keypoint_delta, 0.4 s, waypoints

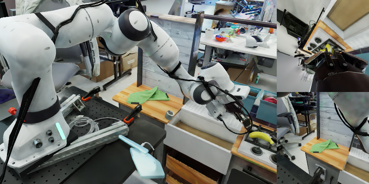R 484 635 718, 58 79 -20, 2 23 97, 20. Camera 722, 0 53 85, 100 0 0

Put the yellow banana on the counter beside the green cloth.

R517524494503491472500508530
